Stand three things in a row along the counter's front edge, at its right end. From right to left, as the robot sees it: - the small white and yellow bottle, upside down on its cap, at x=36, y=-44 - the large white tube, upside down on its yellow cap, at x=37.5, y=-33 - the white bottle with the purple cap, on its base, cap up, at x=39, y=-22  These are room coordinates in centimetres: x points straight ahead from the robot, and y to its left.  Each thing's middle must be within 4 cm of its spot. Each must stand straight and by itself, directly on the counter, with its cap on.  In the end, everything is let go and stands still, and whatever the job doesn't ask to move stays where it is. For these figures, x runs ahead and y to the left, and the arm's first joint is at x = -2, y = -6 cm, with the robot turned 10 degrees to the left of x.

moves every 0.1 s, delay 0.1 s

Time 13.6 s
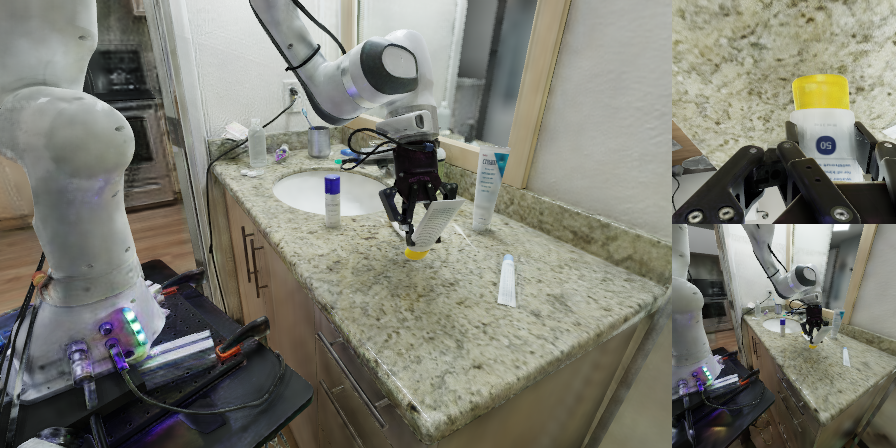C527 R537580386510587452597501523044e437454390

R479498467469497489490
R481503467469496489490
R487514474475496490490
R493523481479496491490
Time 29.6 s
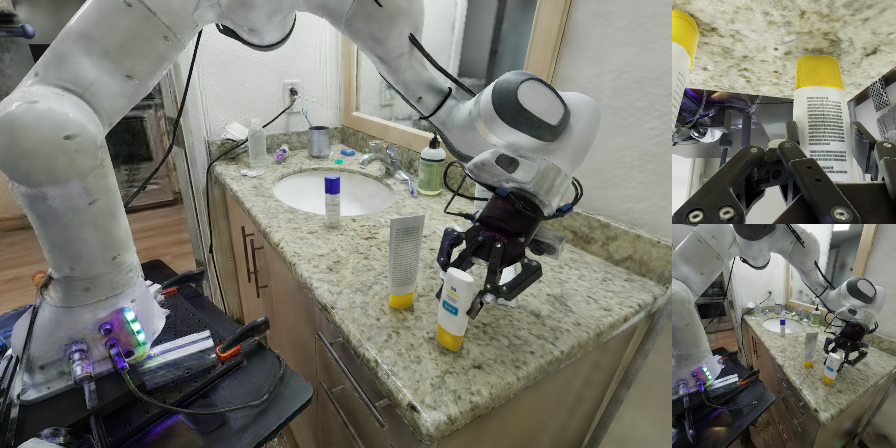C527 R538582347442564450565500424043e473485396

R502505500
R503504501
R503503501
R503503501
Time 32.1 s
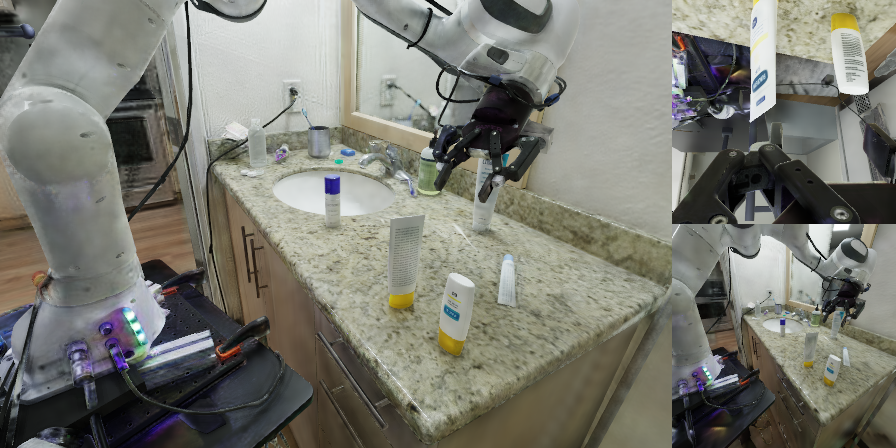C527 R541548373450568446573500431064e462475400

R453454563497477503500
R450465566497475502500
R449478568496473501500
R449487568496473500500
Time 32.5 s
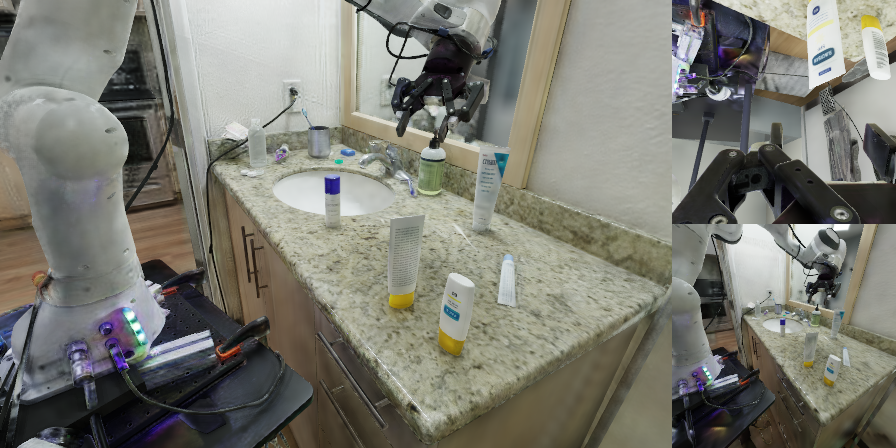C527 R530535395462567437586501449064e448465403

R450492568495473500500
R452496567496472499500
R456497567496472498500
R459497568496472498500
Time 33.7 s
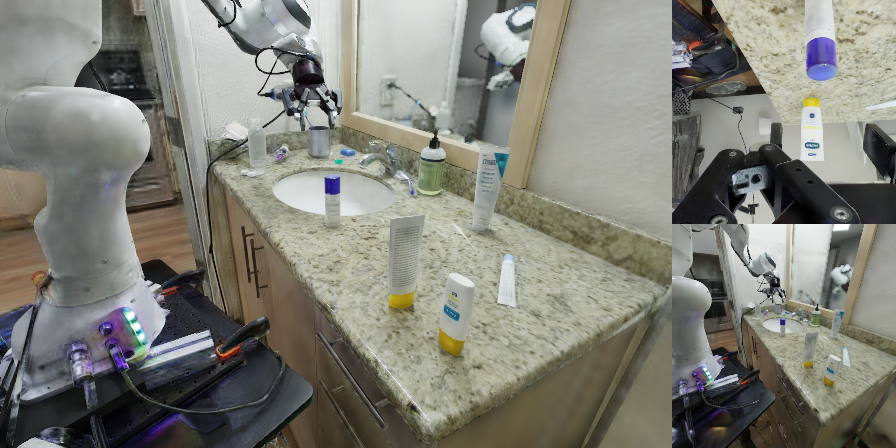C527 R490549459519567428596502527064e424460412

R516579485496492497500
R515564485497494497500
R513538491497496497500
R512518496498497497500
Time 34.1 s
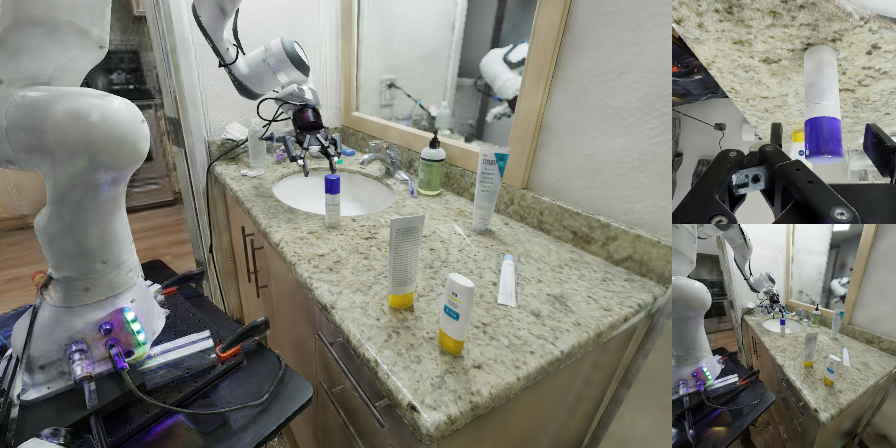C527 R492573455524566429594502533064e425463417

R511505499499497497500
R511500501499497497500
R511499500499497497500
R511499499498498497500
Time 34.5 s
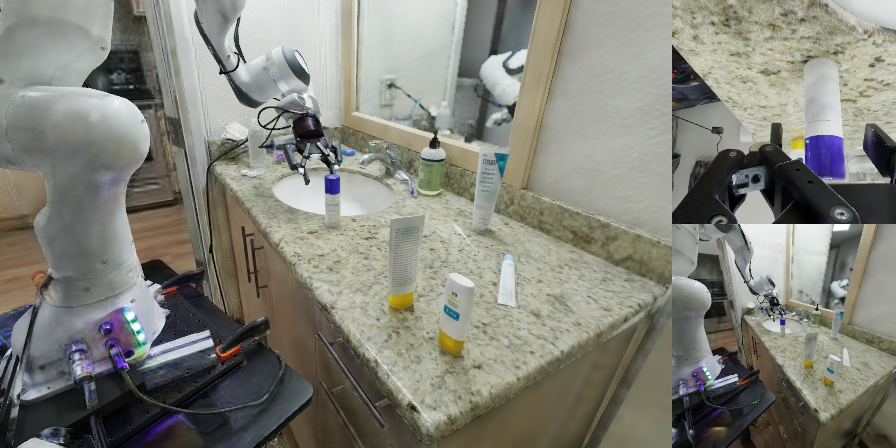C527 R492576455525566429594502534064e426464418

R509500499499498498500
R506501499
R504501499
R501502499
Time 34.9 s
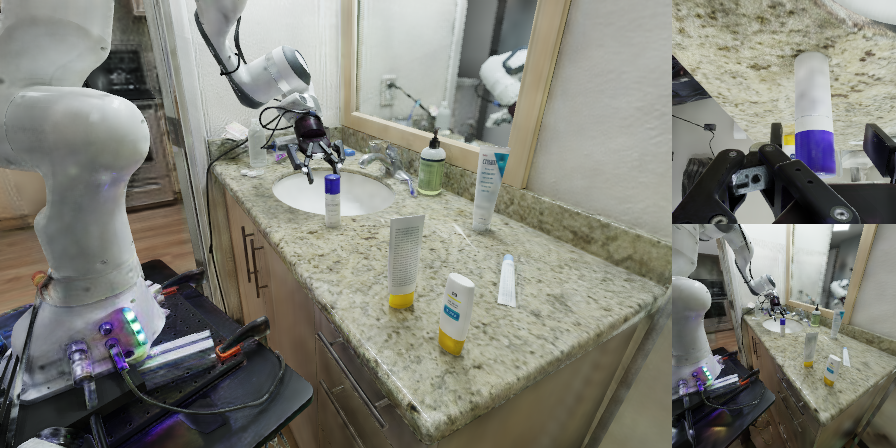C527 R495576454527565429593501536064e426464418

R500502500
hold
hold
hold
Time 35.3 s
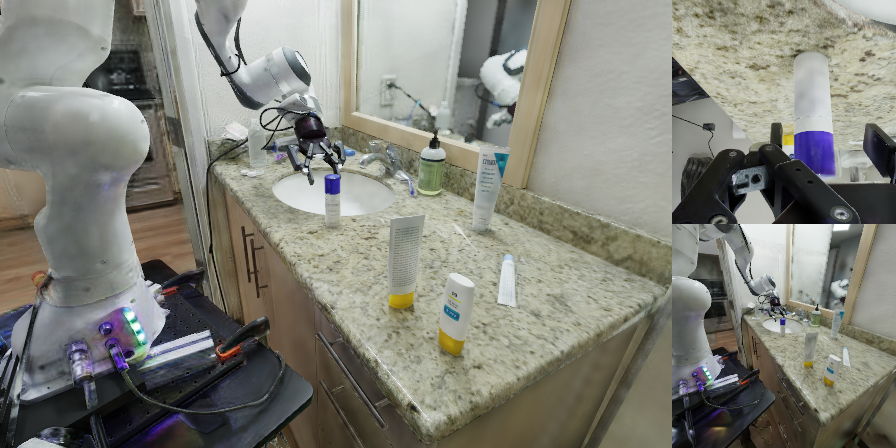C527 R495576454527564429593501536064e426464418

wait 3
R504508491
R508516482
R511524473
R513527467
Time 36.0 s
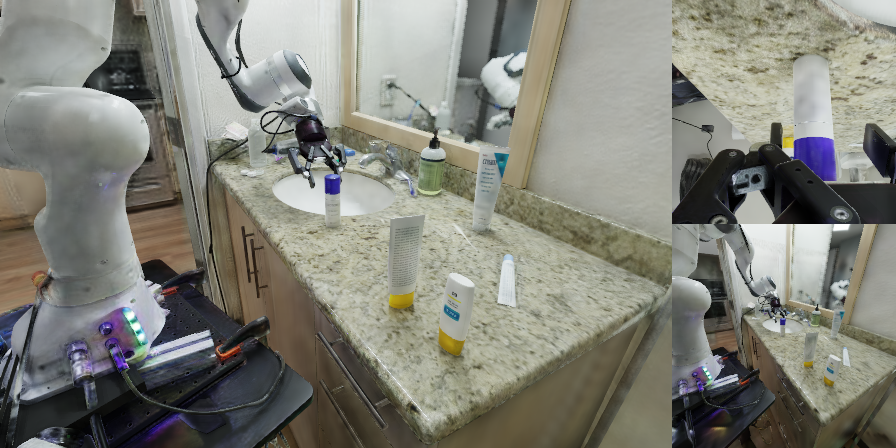C527 R496579452527565429593501536064e427464418

R511525468
R509522472
R505513482
R502506490
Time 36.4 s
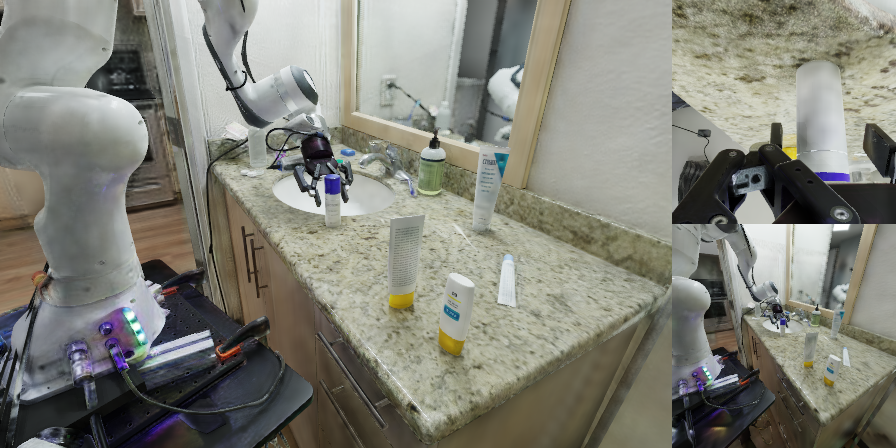C527 R499587444527564428593501536064e429465417

R501501496
R500499498
R500498498
R500498498
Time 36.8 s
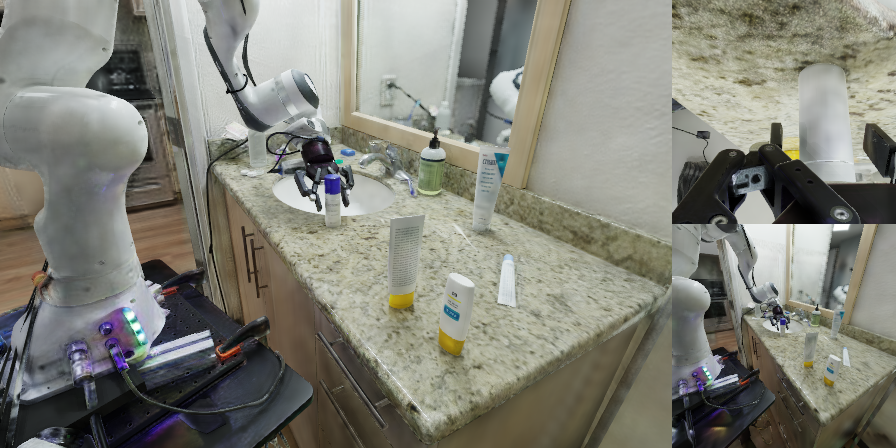C527 R499588442527564428593501536064e429465417

R500498498500500499460
R500498499500500500460
R499498499500500500460
R499498500500500500460
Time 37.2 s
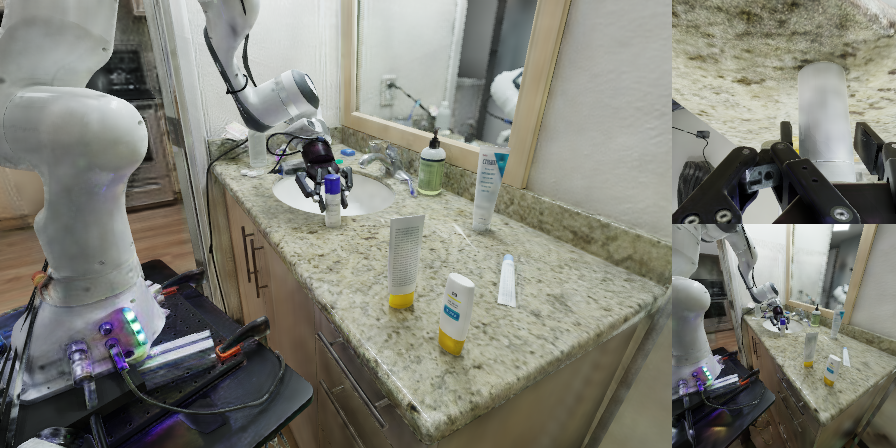C527 R500588442527564428593500536041e429465417

R499498500500500500460
R499499500500500500464
R499499500500500500464
R499499500500500500464
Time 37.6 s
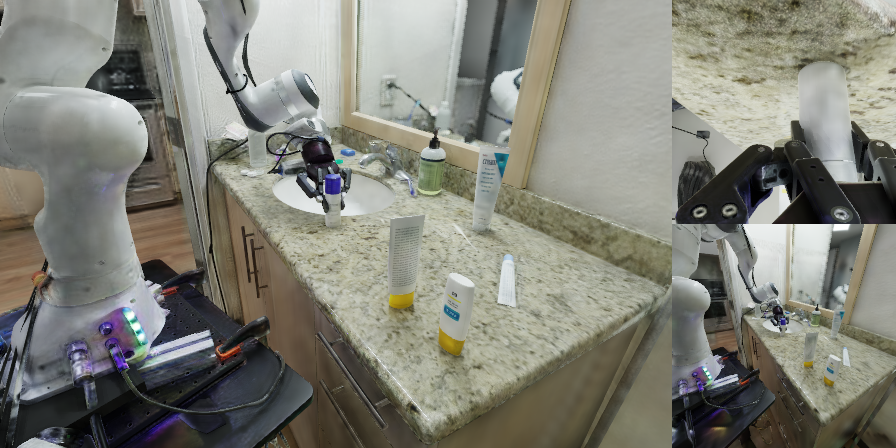C527 R500588442527564428593500536035e429464417

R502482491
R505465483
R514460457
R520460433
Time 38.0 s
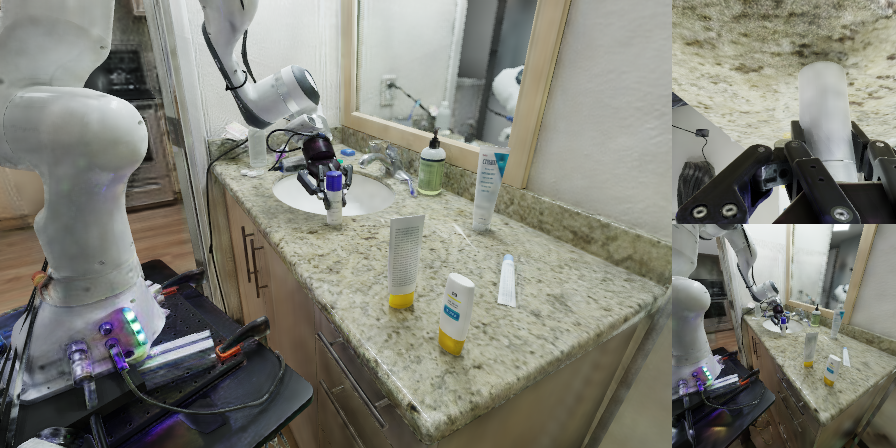C527 R501584440528564429593499536035e428462414

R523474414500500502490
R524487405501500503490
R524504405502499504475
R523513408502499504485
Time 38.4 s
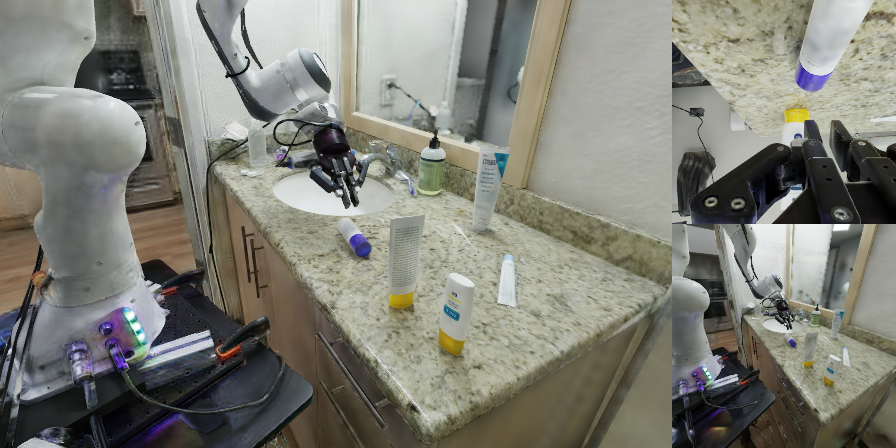C527 R509576416528563428594498535012e428455400

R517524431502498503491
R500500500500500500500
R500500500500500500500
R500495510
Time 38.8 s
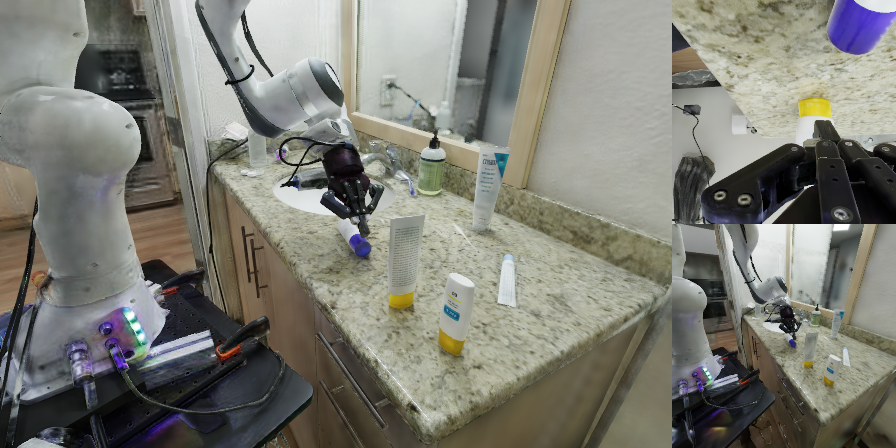C527 R513580399528565430593499536000e429452392

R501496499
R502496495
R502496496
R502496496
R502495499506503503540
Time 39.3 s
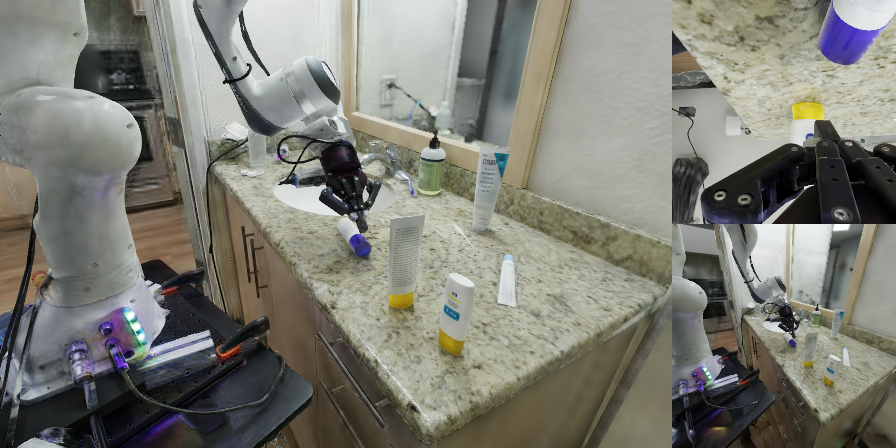C527 R513580400528565430593499536000e429452392

R501494503514503505540
R500493509524503509540
R499492513532502512540
R497491515536501514537
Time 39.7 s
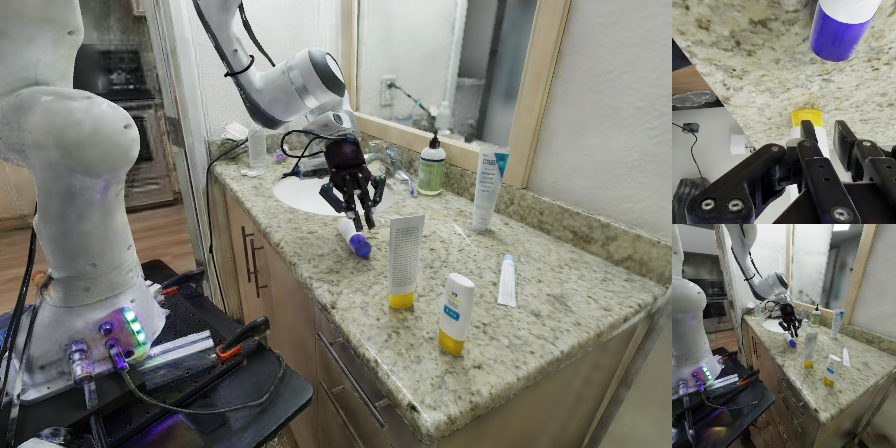C527 R514579401524574438594498533025e427450386

R496490515538501514528
R495490517538500514518
R495491518538500513509
R496491519538500512500
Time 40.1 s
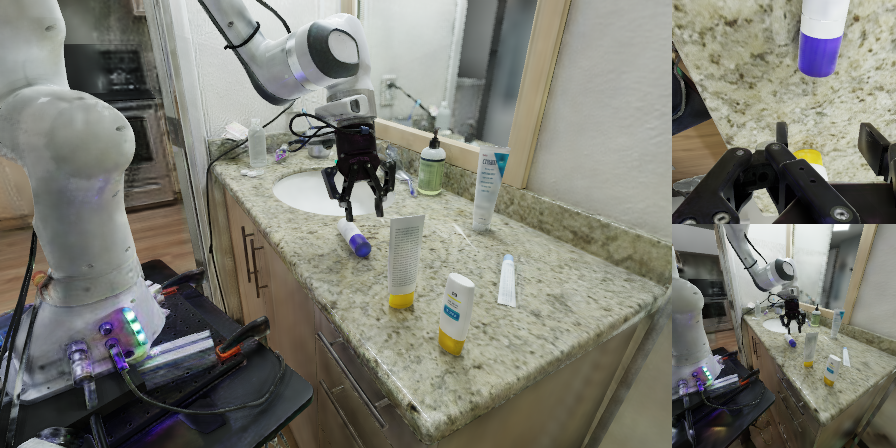C527 R513577405511594469596499529057e423447373

R497491519538500512500
R498492518537500511500
R500493519537500511500
R500500522536500510500
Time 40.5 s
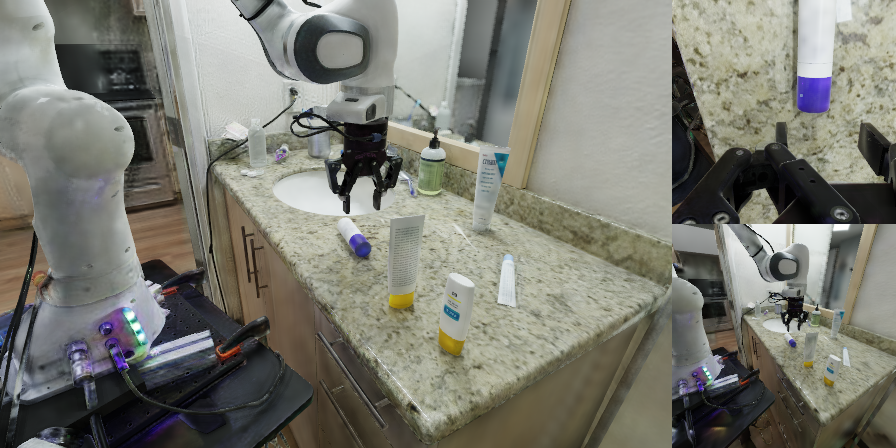C527 R512574410496599512596501527057e420447365

R500506524536500510500
R500518522529500508500
R502528520522500506500
R506525513511499503500
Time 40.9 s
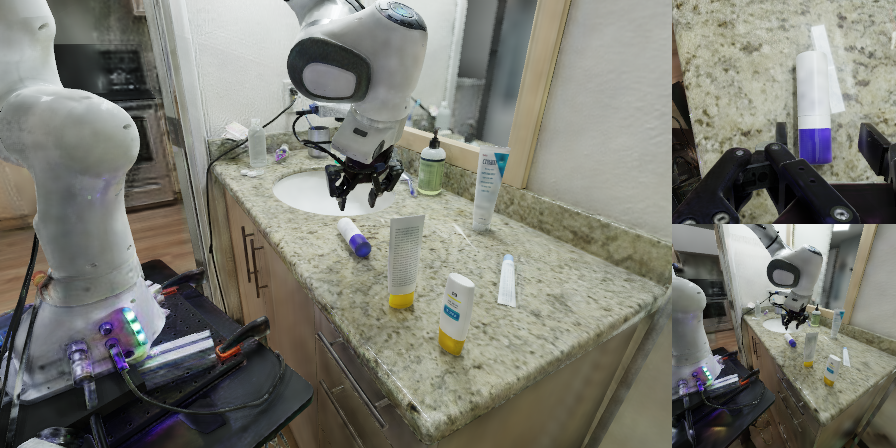C527 R509575416488589544597501526057e423448364

R509519508503498501500
R512510505
R513503504
R513500503
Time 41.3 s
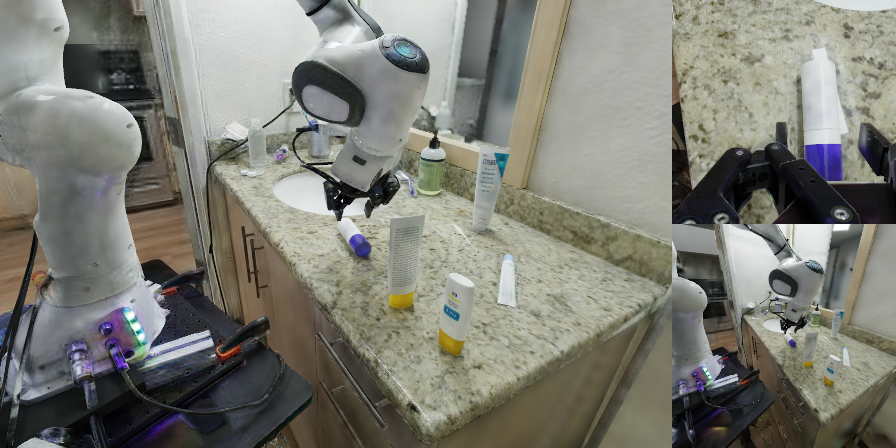C527 R508581418485586550596501526057e427448371

R512500502
R510501502
R506502501
R503503501
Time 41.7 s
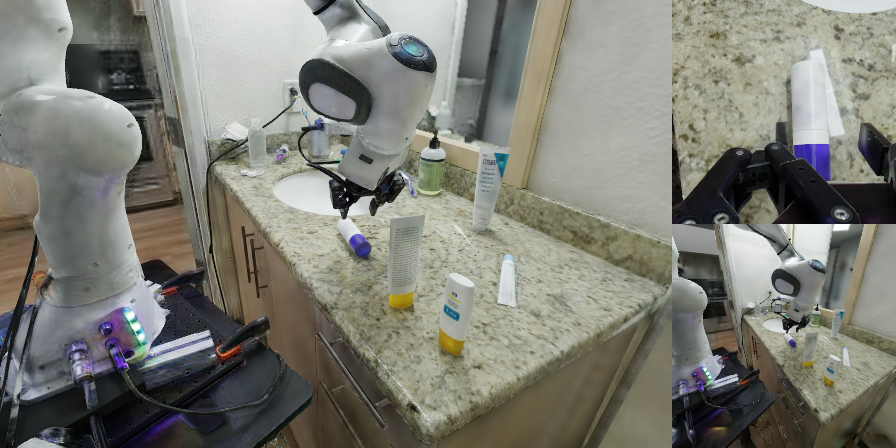C527 R511580418486585550596500527057e428449374

R500502500
hold
hold
R499498500
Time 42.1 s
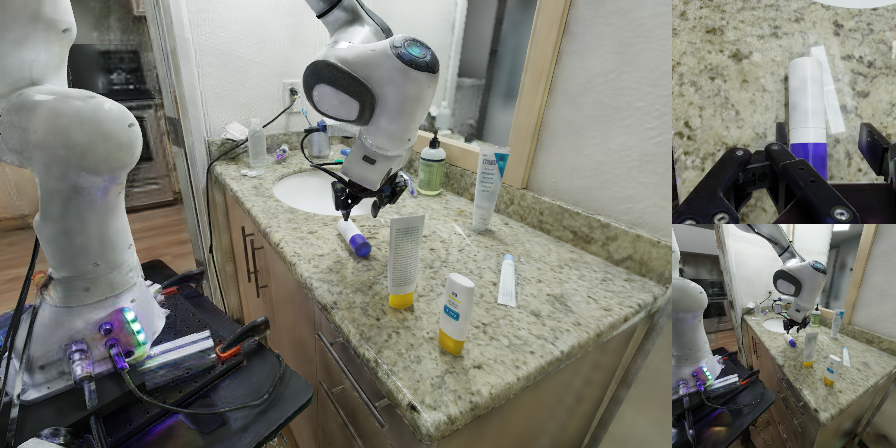C527 R511581418485586549596501527057e429449376

R499498500
R499498501
R498498501
R498498501
R499498501
R499498501
R495509507502500500500
R492520513503499500500
R490532515
R491543514
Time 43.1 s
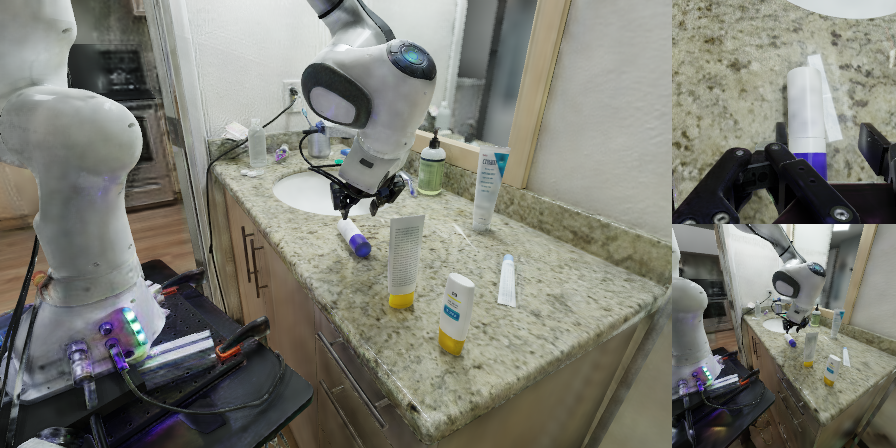C527 R510582421486584553596499527057e430449377

R494546510497498500500
R497545506496498500500
R500535501496499500500
R504523497496500500500
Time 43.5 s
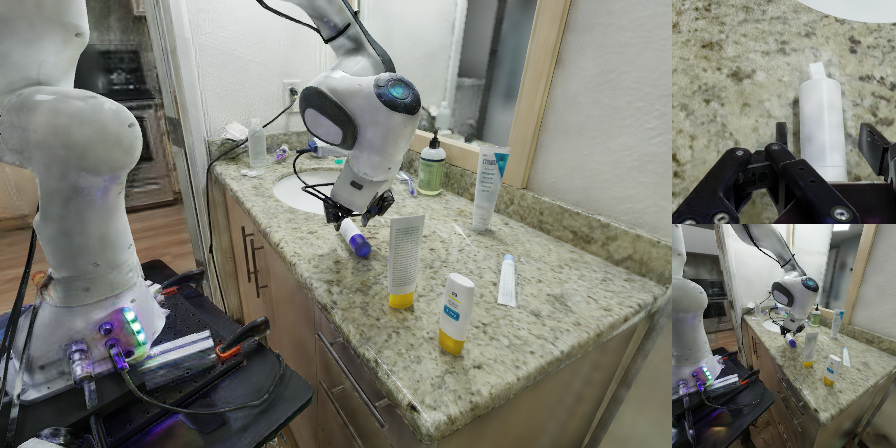C527 R507591426485583554596499528057e433452386

R506514496497500500500
R507508496
R506506496
R504506497
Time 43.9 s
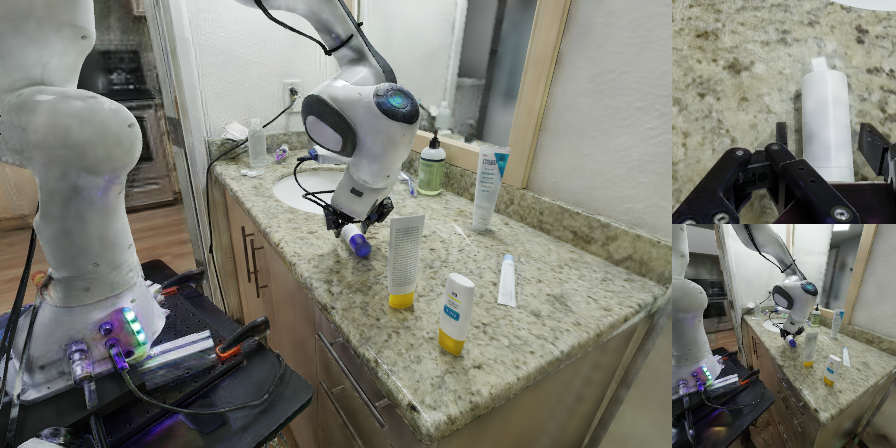C527 R507594426485584553596499528057e435453390

R503507497498500500460
R501506498498500500460
R501504499499500500460
R501502500499500500460
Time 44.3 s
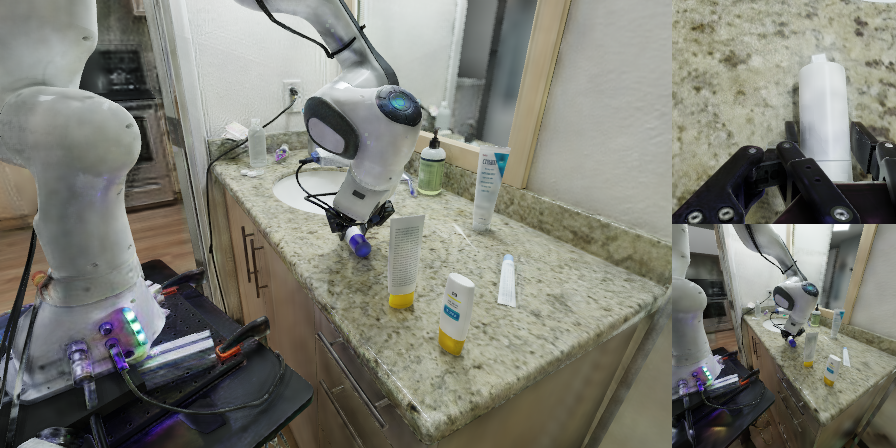C527 R508596425485584551596500528035e436454391

R501500500500500500464
R500500500500500500465
R499500499500500500465
R500481497494500498490
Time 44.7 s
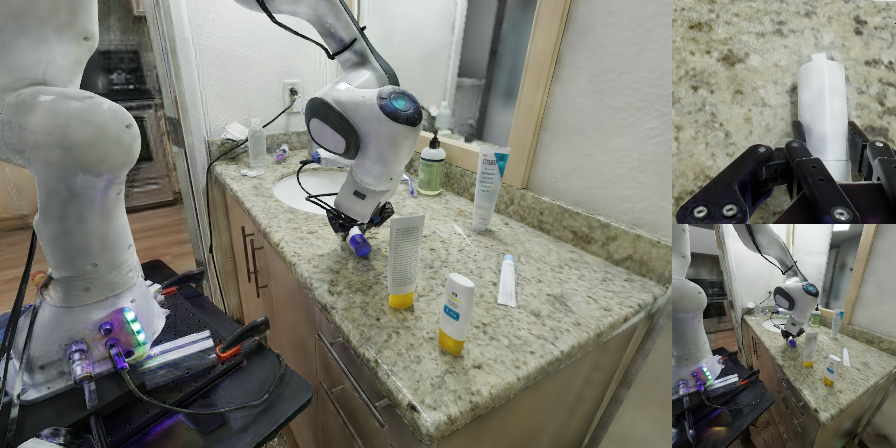C527 R508596425485584551596500528035e436454391

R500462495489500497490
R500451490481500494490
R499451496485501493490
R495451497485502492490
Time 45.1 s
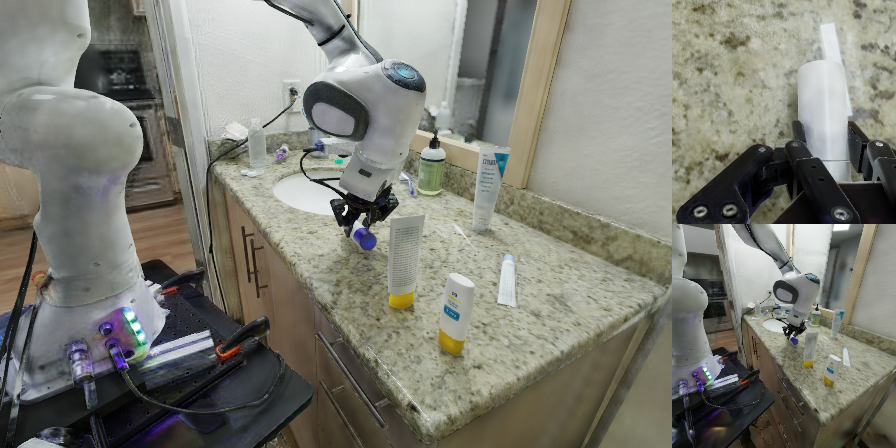C527 R511588422487593534595502530035e431451384

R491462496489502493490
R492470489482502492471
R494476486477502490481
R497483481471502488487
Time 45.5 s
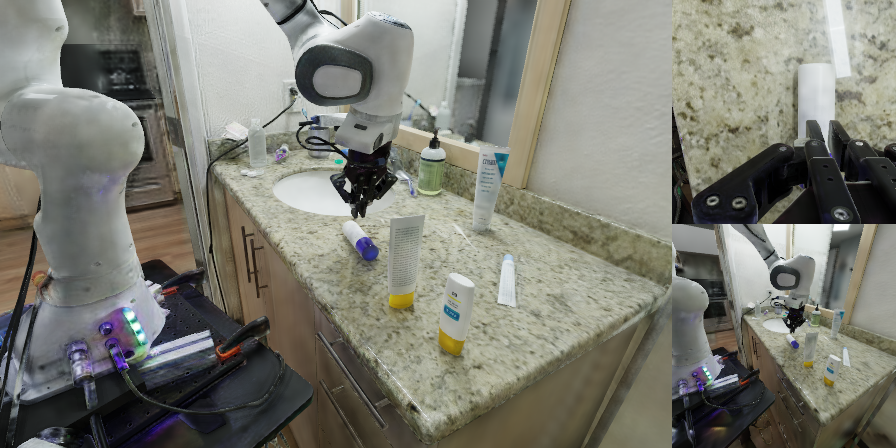C527 R511579418493599515595502530003e425448372

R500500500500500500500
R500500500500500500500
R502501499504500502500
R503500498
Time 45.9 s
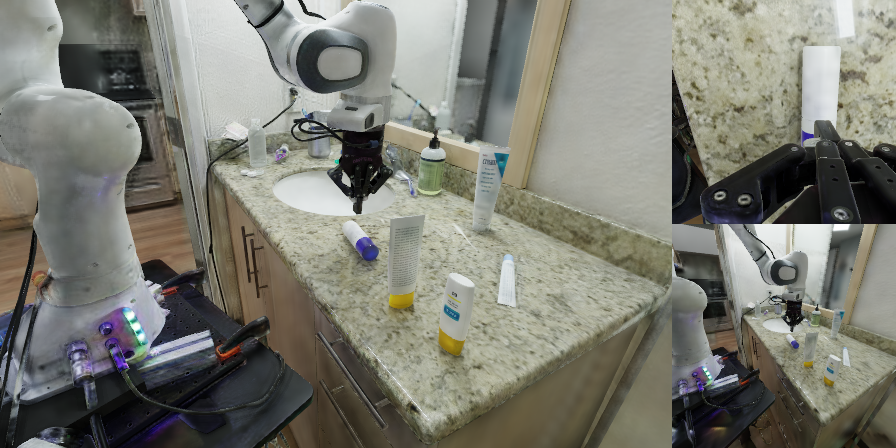C527 R511578417496600505596502529000e424448371

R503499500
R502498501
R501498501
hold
